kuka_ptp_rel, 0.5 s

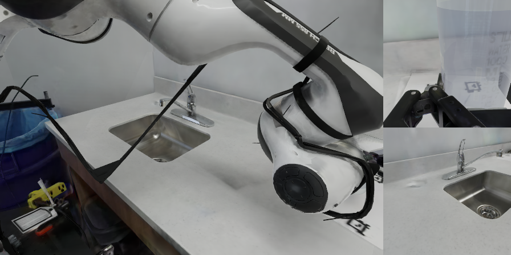R joints -23 39 -25 -96 133 131 47, 665 -517 131, 96 -20 -21, -21 -98 -1, 65. Camera 78 -481 404, 69 57 -44, 64 -77 0

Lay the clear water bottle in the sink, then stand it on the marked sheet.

PTP_REL {A1 -0.19, A2 1.11, A3 0.17, A4 0.07, A5 0.93, A6 -0.69, A7 -0.89}
GRIP(25.1)
